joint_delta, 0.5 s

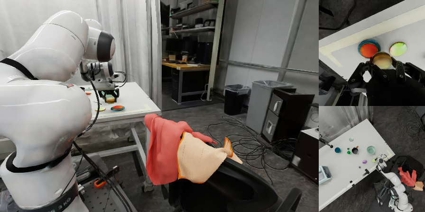R joints 48 54 15 -72 -22 137 18, 685 -435 63, 18 -17 -97, 62 78 -2, 68. Camera -387 -27 456, 73 -58 -36, -62 -78 0

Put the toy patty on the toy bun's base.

R437477523448520514433460
